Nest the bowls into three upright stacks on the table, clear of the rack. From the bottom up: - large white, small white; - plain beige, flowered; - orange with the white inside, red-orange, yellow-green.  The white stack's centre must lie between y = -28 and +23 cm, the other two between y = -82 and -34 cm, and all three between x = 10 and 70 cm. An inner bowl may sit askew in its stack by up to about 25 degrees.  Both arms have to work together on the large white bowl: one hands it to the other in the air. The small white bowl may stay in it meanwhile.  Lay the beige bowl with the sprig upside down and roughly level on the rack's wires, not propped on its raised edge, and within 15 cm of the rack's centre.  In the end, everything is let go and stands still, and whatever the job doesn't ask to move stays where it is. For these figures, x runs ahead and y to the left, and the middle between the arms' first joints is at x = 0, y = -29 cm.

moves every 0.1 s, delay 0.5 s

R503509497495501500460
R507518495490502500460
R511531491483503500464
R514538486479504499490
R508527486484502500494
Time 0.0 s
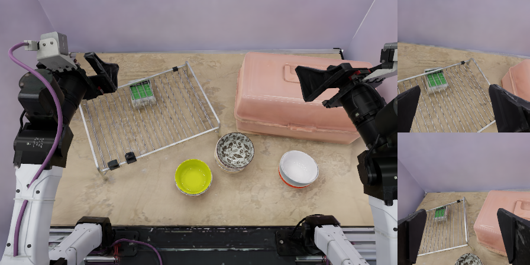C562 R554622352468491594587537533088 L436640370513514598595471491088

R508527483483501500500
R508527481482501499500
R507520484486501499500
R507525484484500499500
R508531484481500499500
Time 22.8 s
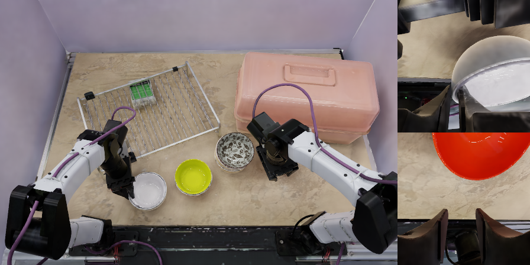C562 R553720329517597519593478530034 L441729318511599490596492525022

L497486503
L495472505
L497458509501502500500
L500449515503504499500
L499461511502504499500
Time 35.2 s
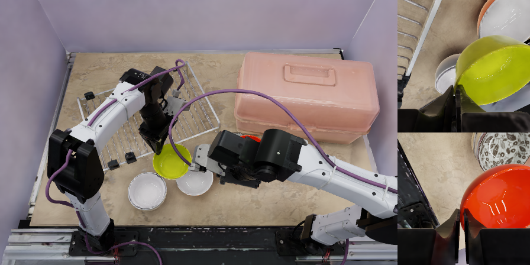C562 R520687316480594529518475595005 L463708344518598487579478443004

R462509501500488505497 L476492506504505502496
R455513502499486505497 L475494506504504502496
R462510502500488505497 L478494504503503502496
R464513503500489506497 L484494502503502502496
R469513503500490506497 L491493499502502502496
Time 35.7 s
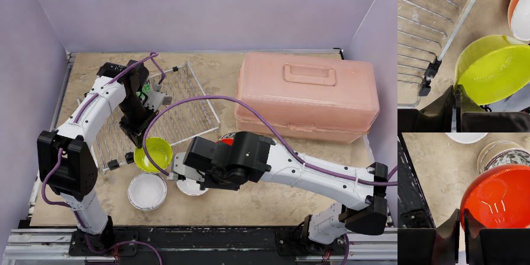C562 R509690315480595525508476597005 L450707349517598489579480442004

R470515503500490506497 L494493498502502502496
R473520504499491504497 L495493498
R479518502500492503497 L495493498
R485516501500494503497 L495493498
R490514501500496503497 L497494498
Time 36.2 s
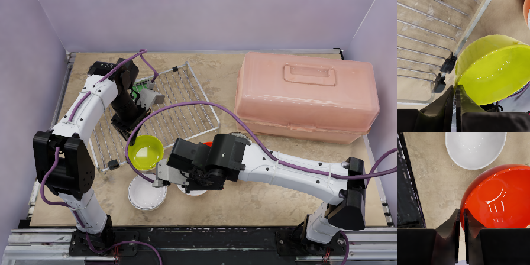C562 R499696316477595520496478598005 L445707351516598490577481439004

R493513500500498502497 L498495498
R494512500 L499497500
R495512500
R495512500
R496513500 L500500502
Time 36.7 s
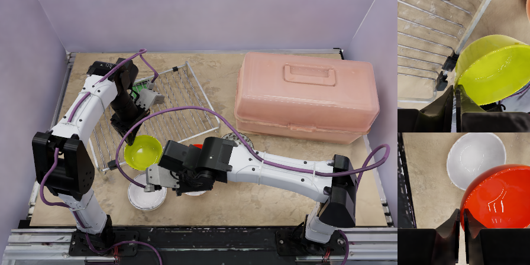C562 R492702317473595517488479597005 L444706351515598491576483438004

R495509500 L500500502
R496507500 L501500502
R496504500 L501500502
R497504499 L501500502
R498503499 L501500502
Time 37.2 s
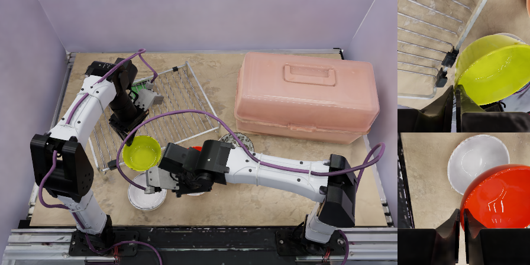C562 R491706317473595517488479597005 L443705350514599491576483438004

R498503499 L501500502
R498503499 L501500502
R498501499
hold
hold
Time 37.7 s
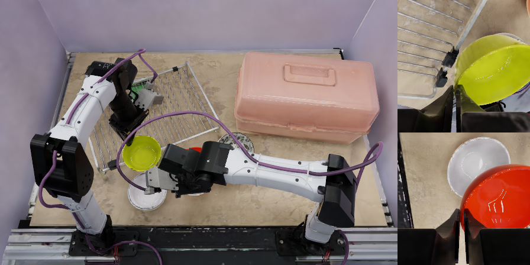C562 R491707317472595517488479597005 L443705350514599491576483438004

hold
hold
hold
R500510499499499501497
R498520497498499502497
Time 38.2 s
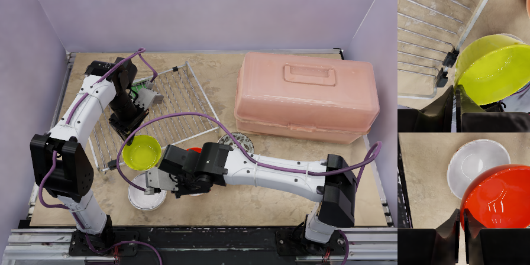C562 R490708318472594517488479597005 L443705351514599492576484438004

R497532496497499503497
R494534496497499504497
R490530499498499506497
R489526501499499506497
R489518503500500505497
R491514503500500504497
R493509503
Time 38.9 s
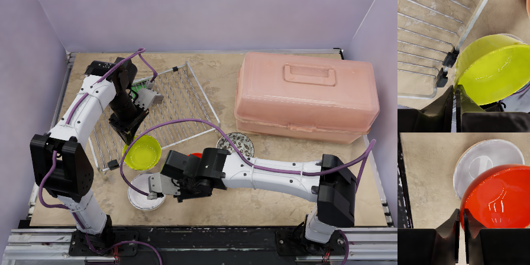C562 R491716316473595514486482597005 L443705351514599492576484438004

R496508502
R497506501
R498505501
R499504501
R499503501
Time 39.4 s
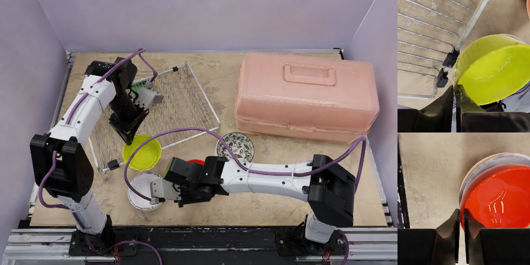C562 R490725316469594513486482597005 L443705351514599492576484438004

R500503500500500499525
R500503500500500499525
R500503500500500499522
R501503500
hold
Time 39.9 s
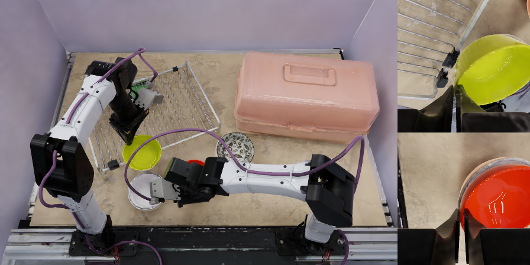C562 R489726316468594513486482597005 L443705351514599492576484438004

hold
hold
R505486498 L512498496499499499496
R510473496 L524497491499497499496
R517463502501500500508 L537495487498496498496
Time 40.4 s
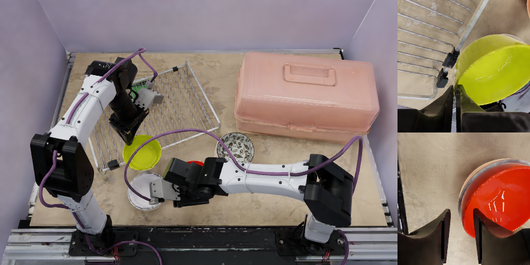C562 R489726316468594513486482597028 L443705351514599492576484438004

R521452509502499503508 L546494483498495498496
R521447514503499505506 L547493483498494497496
R524451521504498505500 L545492483498492497496
R526458523504496504500 L544492484498491497496
R528464525504494503500 L545492483498491497496
R521471518503494503500 L535494487498493498496
R521470517504493503500 L535497487497493498496
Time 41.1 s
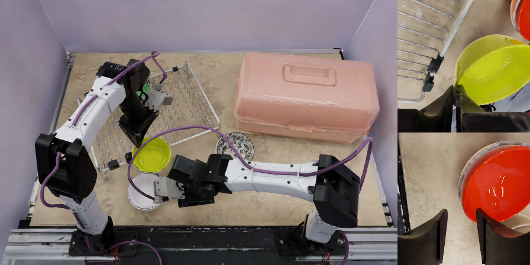C562 R494721317470595513486482597036 L452704348514599491577483439004

R521469518504493504500 L535499487497493498496
R524466523505493505500 L540499485497493498496
R518469518504494505500 L533499487498495498496
R517468518505493505500 L522506492499496497496
R517467518504492505500 L512514497500496498496
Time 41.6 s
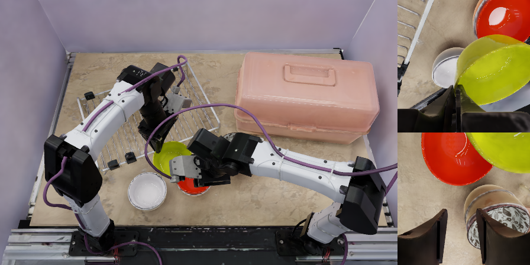C562 R504710327467593518486477596036 L467702342516598490581481444004

R520467520504493505500 L508519498500497498496
R524463524505494506500 L505517495
R524462523506492506500 L503510496
R521465519505491505500 L503504496
R521465519505491505500 L502503496
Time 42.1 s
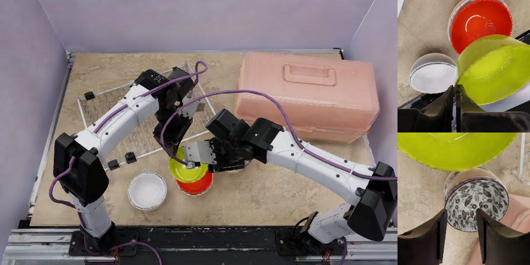C562 R512704336465591520482472594036 L477702339517598490583480448004

R521466519505491505500 L501503494
R520468517505491505500 L501503494
R521468518505491505500 L501501494
R520470518504490505500 L501499496
R518471518504491505500 L502497497
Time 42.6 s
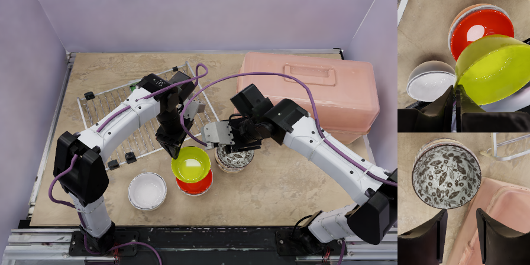C562 R522696348461589524481467592036 L478706340518598491584479450004

R518473520503491504500 L501497497
R518474519503490504500 L501496498
R516476516502491504500 L500497499
R514477514502491504500
R510480509502491504500
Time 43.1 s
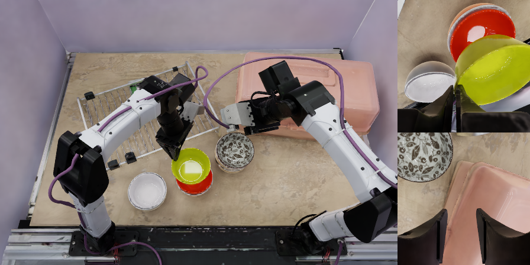C562 R533686358457585529478459589036 L478708339518598489585479451004

R508481507501492504500
R506484504501493504500
R504485502500494504500
R501487500500495504500
R501487499500496504500
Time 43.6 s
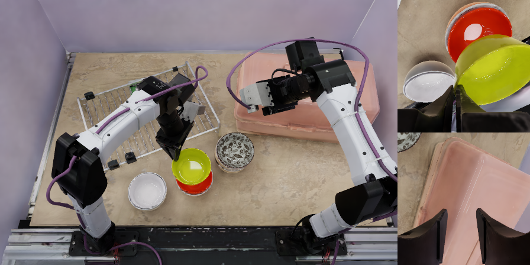C562 R542679369454583531475454585036 L478707338519598490584478451004

R500488499500496504500
R500488499500496504500
R500489500500497504500
R500489499500497504500
R498491497499497504500
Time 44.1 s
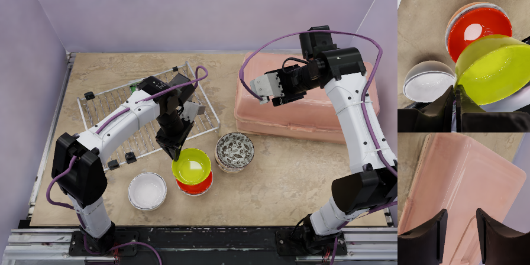C562 R547675374452582531471451583036 L478707338519598490584478451004

R497491495499497504500
R495492494499498503500
R495493493499498503500
R495493494499498503500
R495493494499498503500
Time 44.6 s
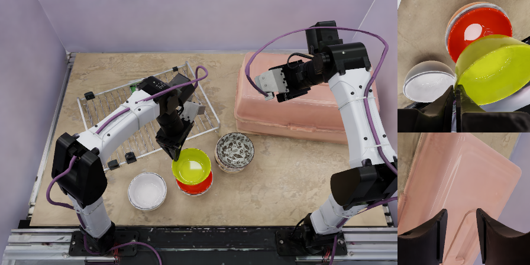C562 R549673376451581532471450582036 L478707338519598490584478451004

R495493495499499503500
R496496496
R498499497
hold
hold
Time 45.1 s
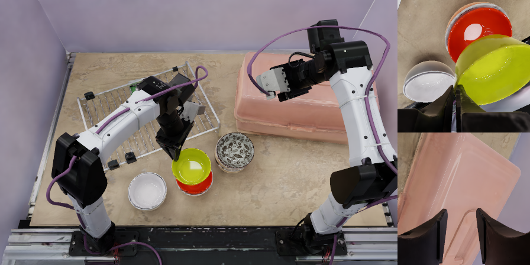C562 R549672376450581531470450581036 L478707338519598490584478451004

hold
hold
L502509501
L505518501
L506529501
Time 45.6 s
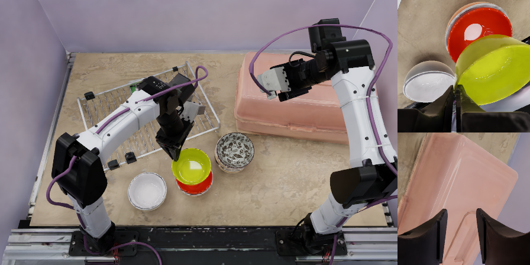C562 R548671375447580529470450581036 L478707338519598490584478451004

L507537502
L508537503
L508534504
L507526504
L506520504
L505516503
L504514502
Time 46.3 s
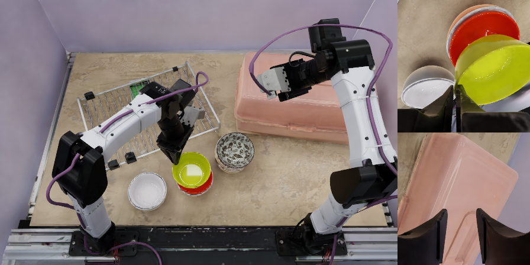C562 R548671375447580529470450581036 L478713338518598489584478451004

L503512500
L503510500
L502508499
L502507499
L502507499500500500522
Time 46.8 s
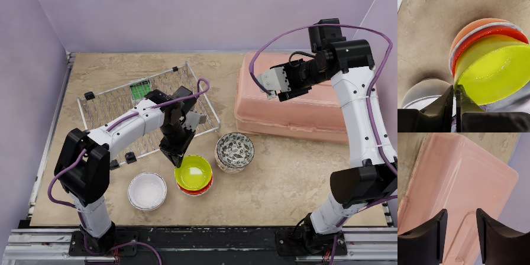C562 R548671374447580529470450582036 L479720339519598490584478451004

L502507499500500500522
L502507499500500500519
L502505499
L501503500
hold
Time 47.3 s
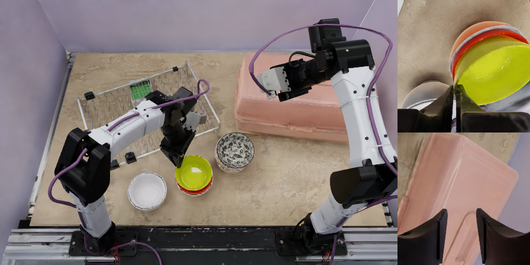C562 R548671374447580529470450582036 L479721339520598490584478451005

hold
L496487501
L493473502
L502463500505502502506
L514456499511504502506
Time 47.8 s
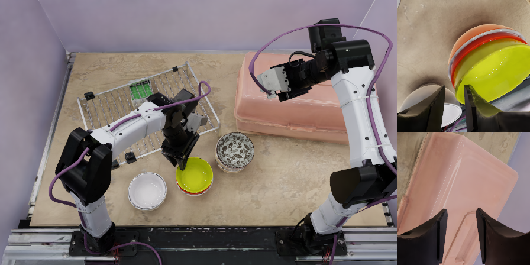C562 R548671375447580530470450582036 L480722339520598490584478450025

L526463495518506503505
L534470490522508504500
L523476495519504503500
L526476502522503502500
L530475507525502501500
L527476510523501500500
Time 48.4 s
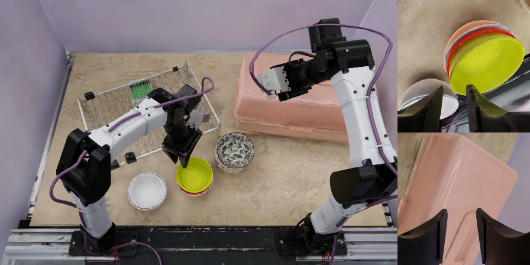C562 R548671375447580530470450581036 L483717338519598493583480448031

L535476506524503500500
L536479507525503501500
L529482511522501501500
L533484508523502501500
L535484507525502502500
